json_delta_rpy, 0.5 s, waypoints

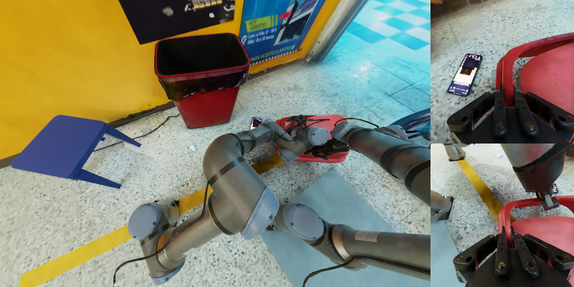R 329 -498 108, 6 64 -77, 99 -14 -4, 13. L 482 -408 75, 57 -4 -82, -10 -99 -2, 20. Camera 65 30 764, 43 0 -90, 0 -100 0

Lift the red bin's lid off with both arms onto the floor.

{"right": {"position": {"x": -0.5, "y": -0.1, "z": -21.0}, "rotation": {"roll": 0.1, "pitch": 0.0, "yaw": 0.0}, "grip": 0.00}, "left": {"position": {"x": -0.4, "y": 0.0, "z": -21.0}, "rotation": {"roll": 0.0, "pitch": 0.0, "yaw": 0.1}, "grip": 0.00}}
